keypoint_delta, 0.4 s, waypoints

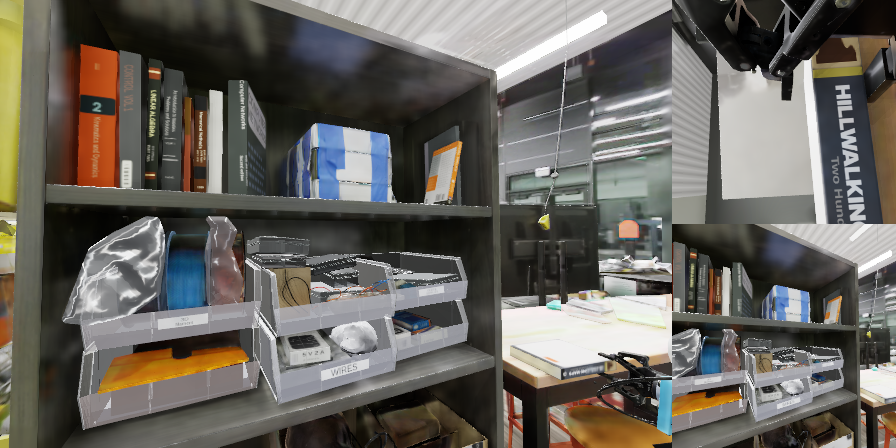R 840 419 866, -43 -7 90, -10 99 3, 54. Camera 446, 0 -3 100, 100 0 0

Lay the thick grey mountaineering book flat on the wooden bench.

R500334429466553497508542488
